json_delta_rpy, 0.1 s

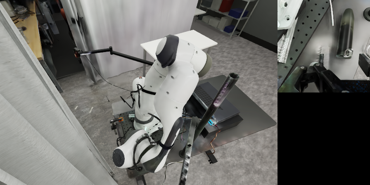R 24 222 94, -54 -17 -82, -46 88 12, 64. Camera 184 469 957, -21 -64 -74, -95 31 0

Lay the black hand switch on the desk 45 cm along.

{"arm": {"grip": 0.72}}
